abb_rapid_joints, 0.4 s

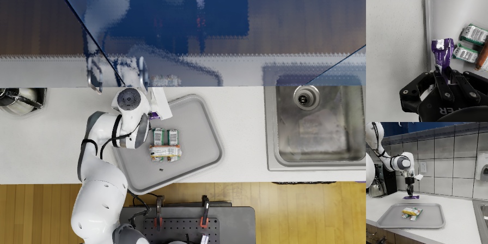R joints -115 -30 127 -123 33 137 -121, 547 123 88, -1 -3 -100, -94 -34 2, 20. Camera 360 -14 1414, 12 -1 -99, 0 -100 1
MoveAbsJ [-114.9,-30.4,127.5,-122.7,32.7,136.5,-121.1], vmax, fine, tool0;
g_MoveTo 20.0;

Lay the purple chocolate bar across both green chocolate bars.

MoveAbsJ [-105.2,-20.2,113.8,-140.3,32.5,144.2,-110.6], vmax, fine, tool0;
g_MoveTo 0.0;
